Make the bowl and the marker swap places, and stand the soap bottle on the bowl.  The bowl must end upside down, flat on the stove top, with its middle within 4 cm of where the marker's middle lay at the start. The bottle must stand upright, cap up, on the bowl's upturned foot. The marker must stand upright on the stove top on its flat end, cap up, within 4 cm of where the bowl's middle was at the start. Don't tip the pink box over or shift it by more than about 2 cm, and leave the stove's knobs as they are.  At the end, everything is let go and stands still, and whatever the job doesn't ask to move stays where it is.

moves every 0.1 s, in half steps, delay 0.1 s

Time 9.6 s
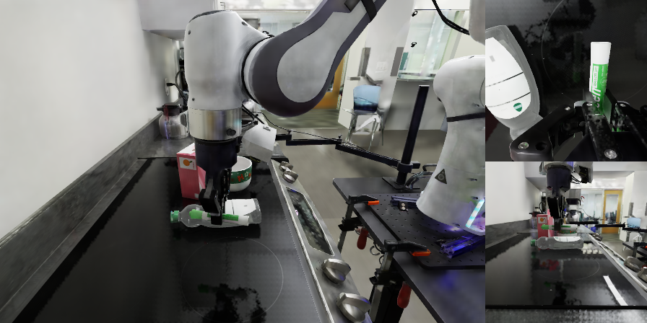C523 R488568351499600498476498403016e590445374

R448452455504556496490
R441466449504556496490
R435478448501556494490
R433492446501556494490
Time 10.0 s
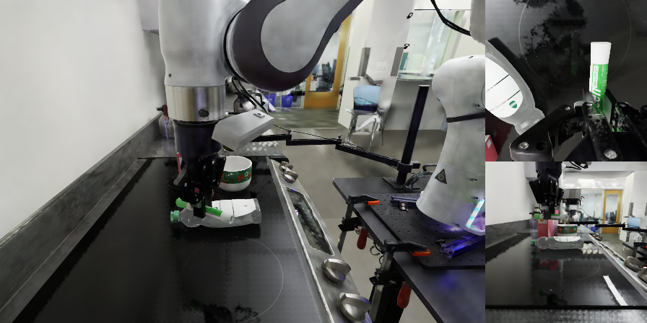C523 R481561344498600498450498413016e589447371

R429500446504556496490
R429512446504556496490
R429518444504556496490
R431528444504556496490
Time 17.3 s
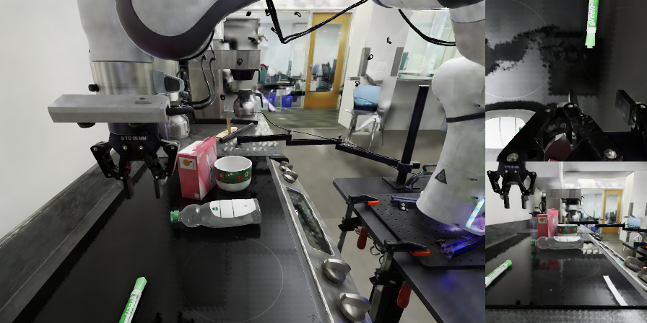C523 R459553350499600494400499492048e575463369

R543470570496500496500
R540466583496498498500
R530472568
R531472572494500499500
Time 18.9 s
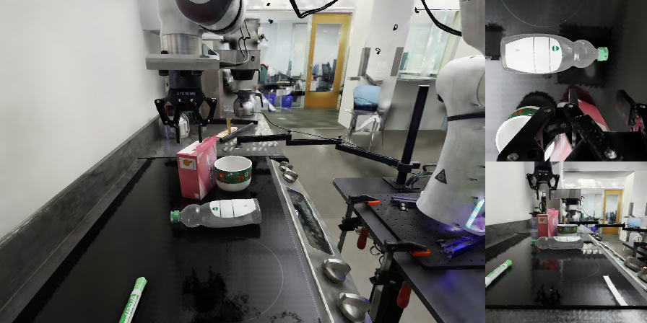C523 R471543394501599487401499487048e585448385

R535486575494498497500
R538486585494498497500
R534488567494500497500
R534488569493500495500
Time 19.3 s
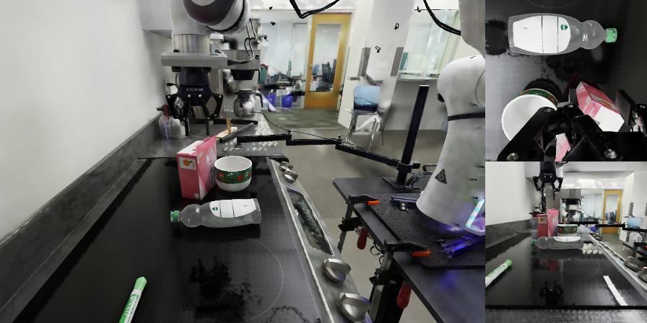C523 R474542406501599485401499486048e586447389

R535490571491500495500
R536492581491498495500
R530492566494500497500
R528496570494500497500
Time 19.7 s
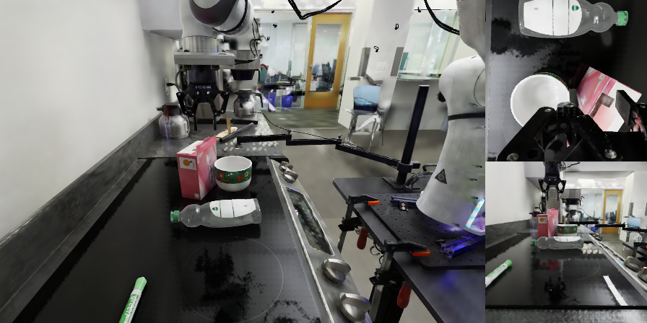C523 R477542417502598483401499485048e587447392

R529498572494500497500
R532502581494498497500
R526504568496500496500
R525510572496500496500
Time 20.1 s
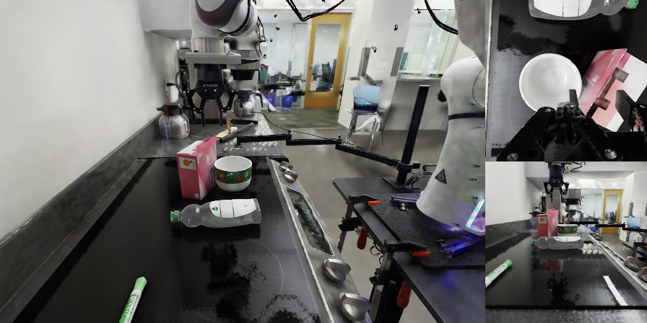C523 R481542428502598481401499484048e587447396

R525518574494500497500
R526522582493500495500
R520520566495500494500
R517524571495500494500
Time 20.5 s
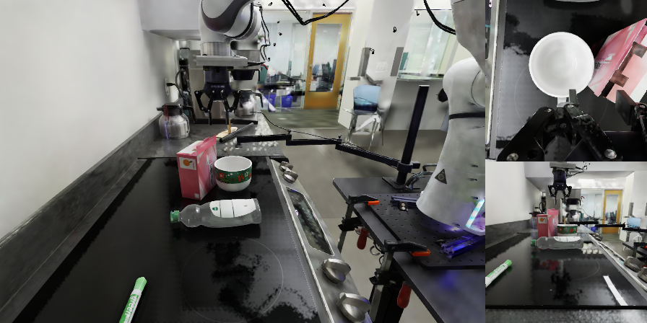C523 R485545438502598479401499483048e587448400

R513528571
R511532575496498496500
R508528566
R503532556
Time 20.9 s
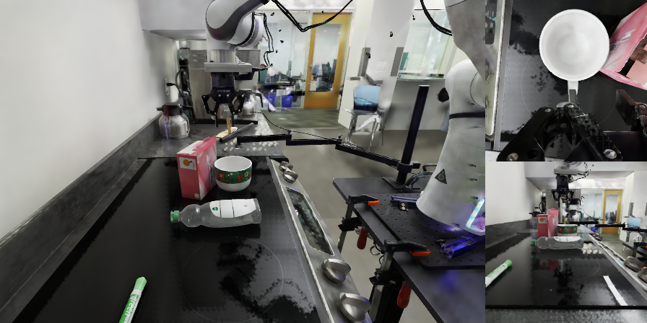C523 R488550447503597478402499482048e585450403

R500532544
R497532536
R495530533
R493526531
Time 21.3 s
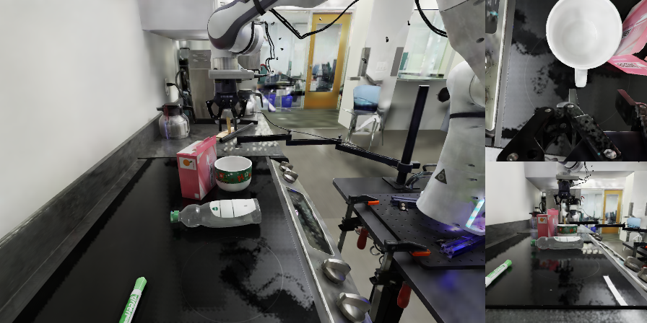C523 R490555452504597477402500482048e583452406

R491522529
R489518529500502500500
R488516527
R489516529
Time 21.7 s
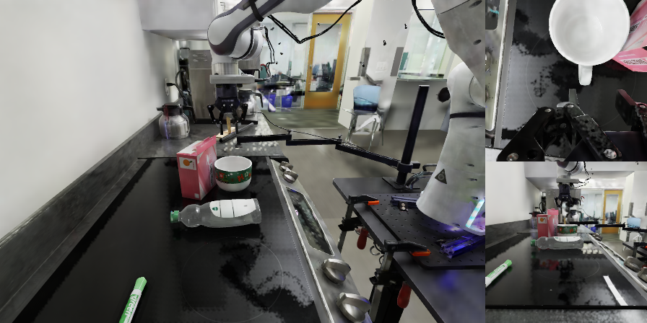C523 R490558453505597476402500482048e582454407

R489516529
R488512525
R488508521
R488504517
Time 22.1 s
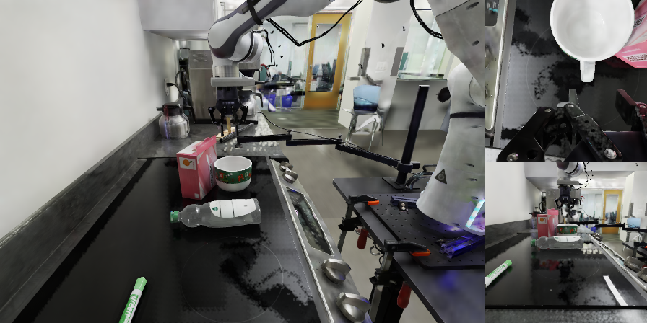C523 R491560455505597476402500482048e582455408

R486502517
R486502517
R488502517
R489502515
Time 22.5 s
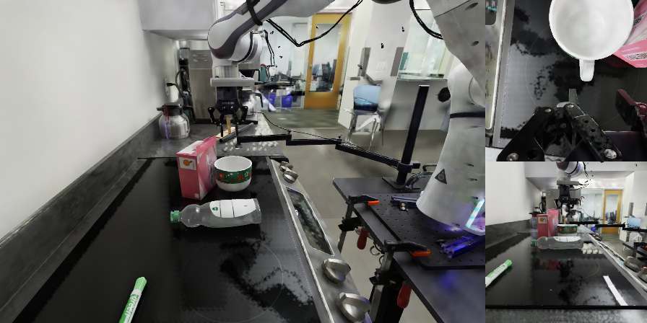C523 R490560455504597476402500482048e581456408

R493502511
R497502506
hold
R502498498
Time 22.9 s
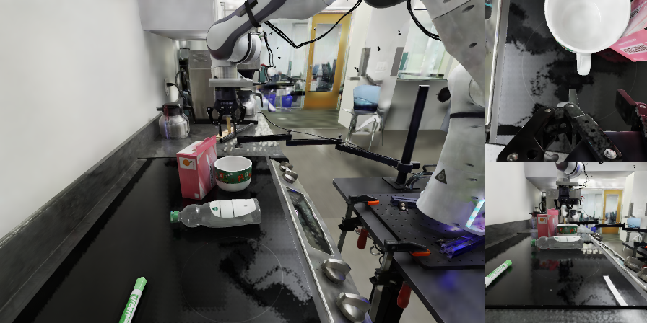C523 R488561457504597477402499482048e580457409

R504496496
R506496495
R506496495
R506496495
R506496495
R504496496
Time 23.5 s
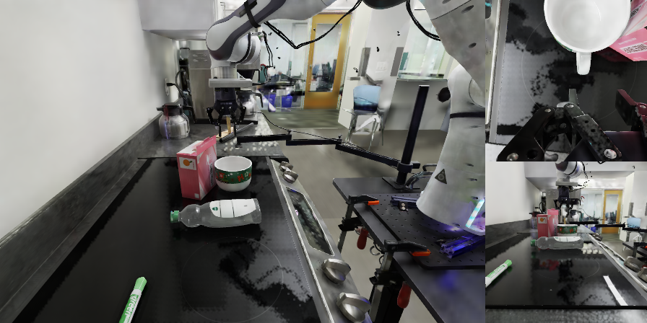C523 R489561457504597477402500482048e580457409

R504496496
R502496498
R502496498
R502496498
R502496498
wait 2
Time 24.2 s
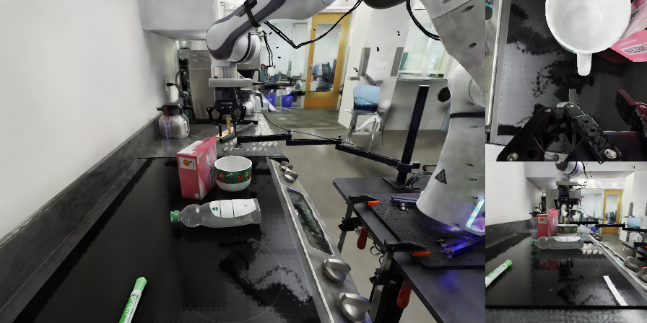C523 R489560457504597476402500482048e580457409

hold
hold
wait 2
R503530492
R507556485
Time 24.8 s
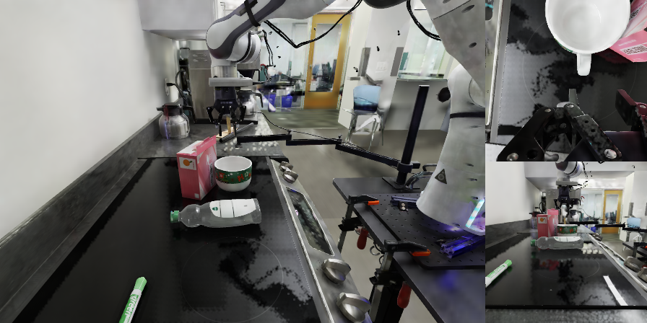C523 R489560457504597476402500482048e580457408

R506582479
R500598480
R495578486
R491576491504498504500
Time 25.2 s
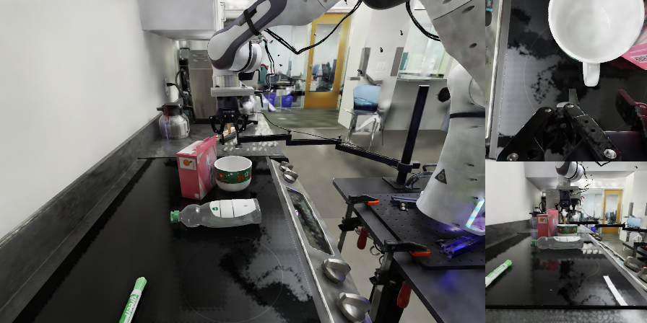C523 R491570453506597475401502483048e579458408

R489568495505498506500
R488564495505498506500
R490552497505498506500
R488548499503496506500
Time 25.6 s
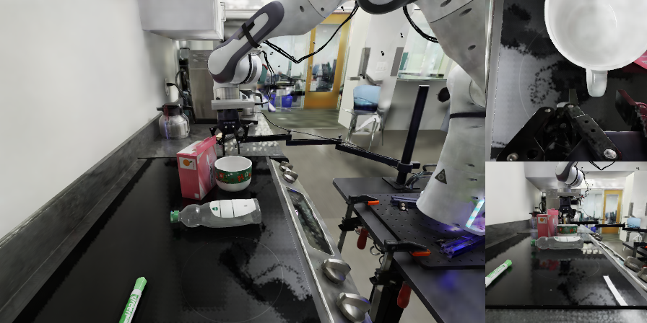C523 R492578451506597476401502484048e577460407

R488542499503496506500
R488540501503496506500
R488540501503496506500
R488538501503496506500
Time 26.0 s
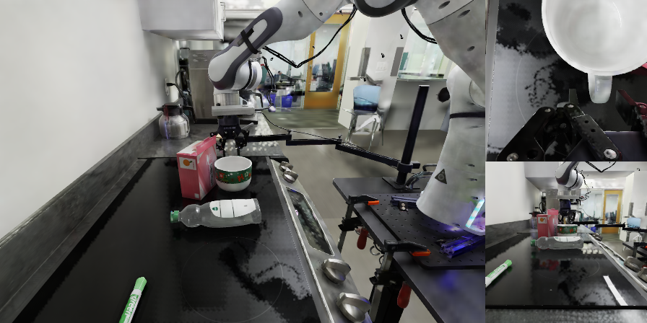C523 R492581450506597476401503484048e576461407

R488538501503496506500
R486538501503496506500
R486536501503496506500
R486530503503496506500
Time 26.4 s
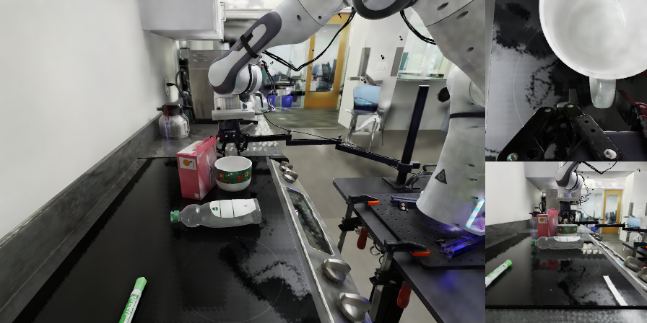C523 R492584450506597476401503484048e575462407

R486524505503496506500
R486520505501496506500
R486518505501496506500
R486518505501496506500
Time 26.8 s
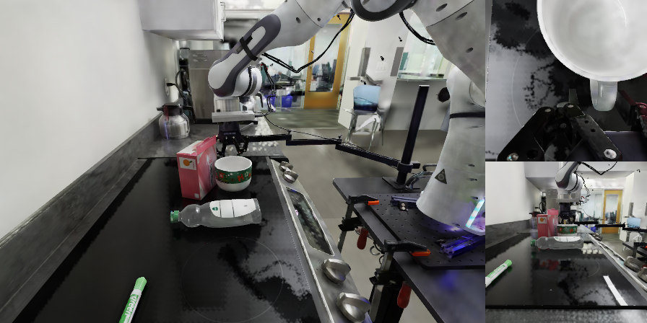C523 R492585450506597476401503484048e575463407

R488518505503494506500
R488516505503496506500
R492512505
R496506502
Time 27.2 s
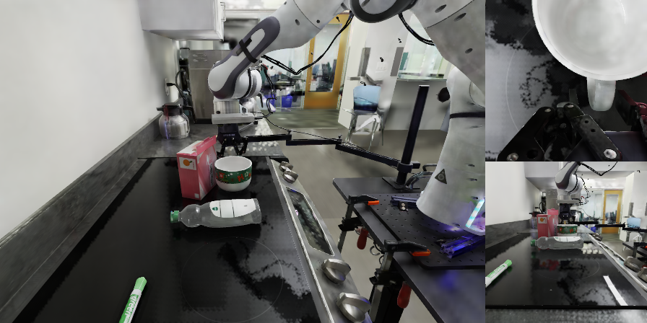C523 R491587450505597478402501482048e574464407

hold
R500496502
R500496502
R500496500
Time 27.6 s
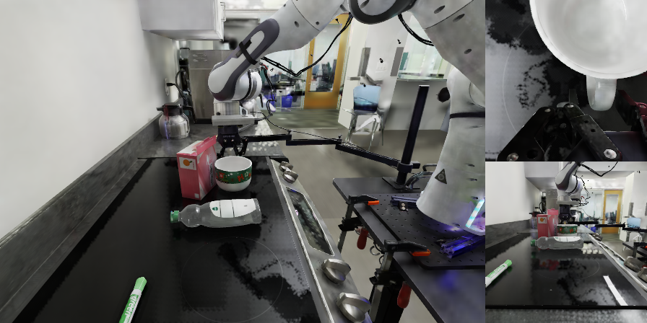C523 R491588451504597478402500482048e574464407

R500496498
R500496498
R500496498
R500496498
R500496498
R500496500
R500496500
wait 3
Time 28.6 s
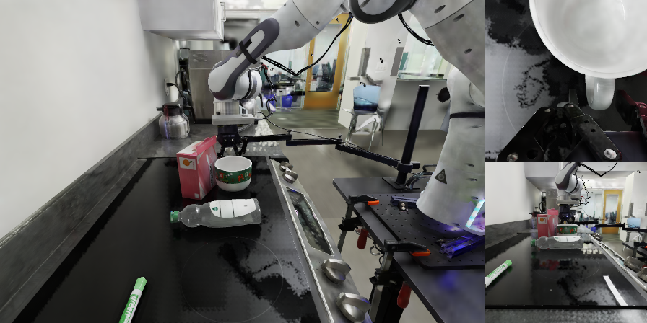C523 R490587451504597478402500482048e574464407

hold
hold
R502500500500500498460
R502500500500500498460
R502500500500500498460
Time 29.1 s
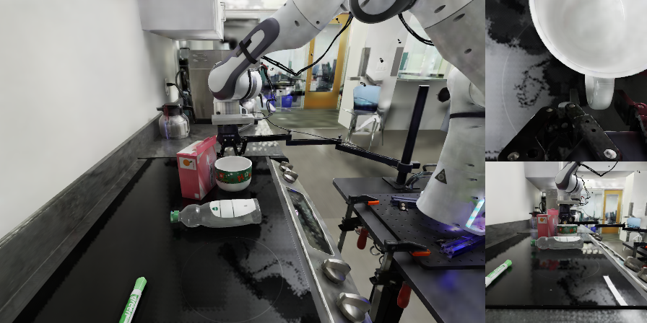C523 R490587451504597478402500482036e574464407

R502500500500500498463
R502500500500500498473
R502500500500500498482
R502500500500500498481
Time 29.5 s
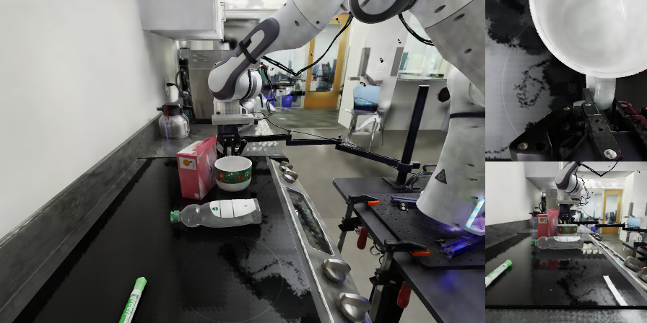C523 R490587450504597478402500482018e574464407

R502500500500500498481
hold
hold
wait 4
R523462490
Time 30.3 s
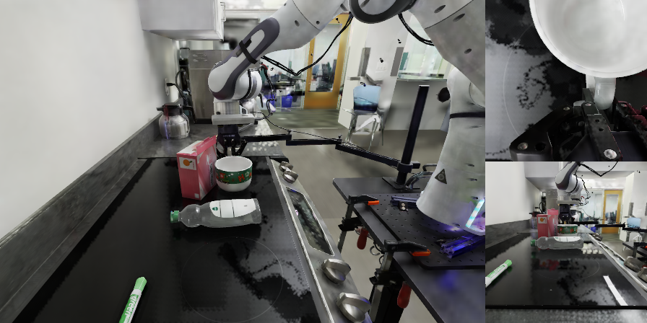C523 R491587450504597477402500482018e575463407

R544426480
R567390468
R583364458504498502490
R586348448511494505490
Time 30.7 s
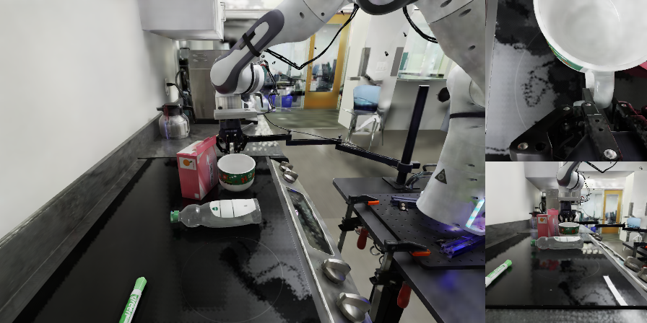C523 R495578449506597478402501481018e580457405

R570386453509494505490
R566388450513492507490
R550394437521488508490
R539388422527484510490
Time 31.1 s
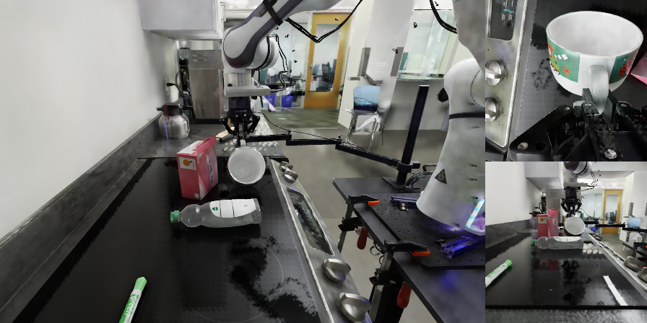C523 R503561444507599484403503476018e592443399

R516388394532480515490
R501392377534478521490
R493412380532478523490
R490430390528478524490
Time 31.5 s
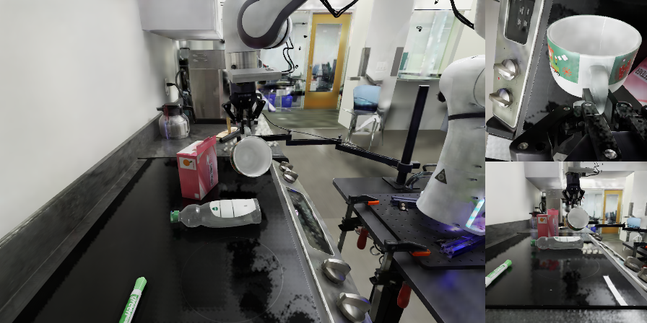C523 R504546429504600502406505466018e605435393

R487444403526480522490
R482454411526480522490
R474458412526478524490
R470462412522478524490
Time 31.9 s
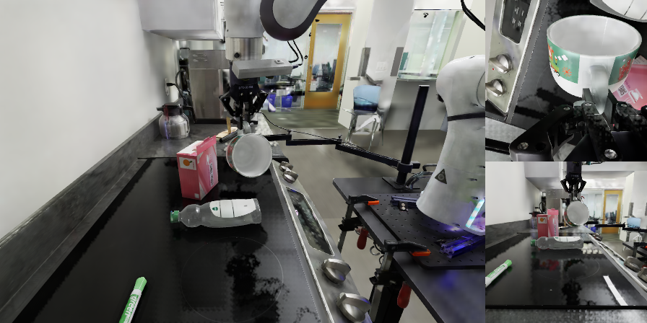C523 R502540415497598517410505457018e613431389

R468464409522478526490
R465466407522478526490
R466468411520478524490
R463472407520476524490
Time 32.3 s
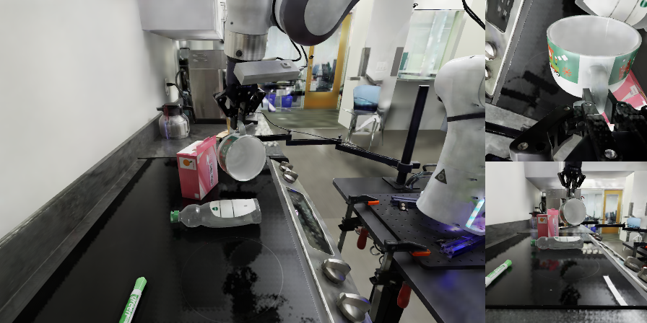C523 R497537403487595530414504449018e616430387

R461474405518476526490
R461476407518476526490
R459482403516476525490
R457486402516474525490
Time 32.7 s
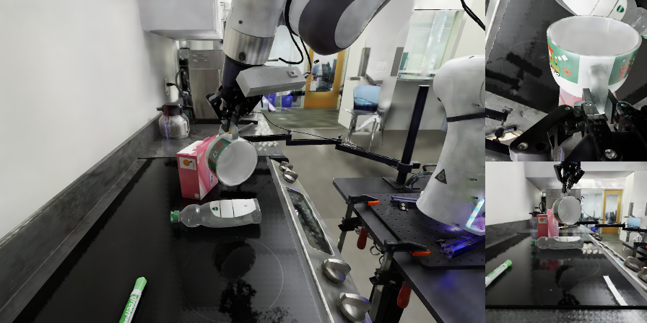C523 R493534391475589539419504441018e616430384

R453492402516474525490
R447500400516476525490
R445508399516476525490
R438510397516476525490
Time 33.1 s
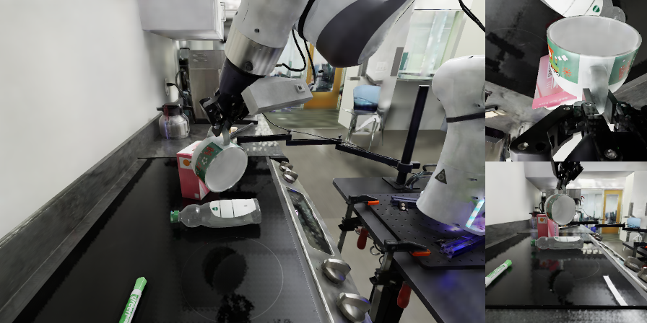C523 R488534379462581546425503434018e614431381

R432516396514476523490
R430520396512476523490
R428524398512476521490
R429536404512476521490
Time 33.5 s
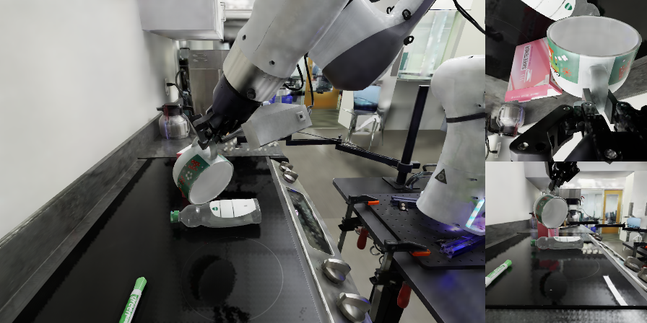C523 R481537367450572549431502427018e608434376

R429546408510478519490
R432550414508480517490
R445540431505484514490
R453538444503486512490
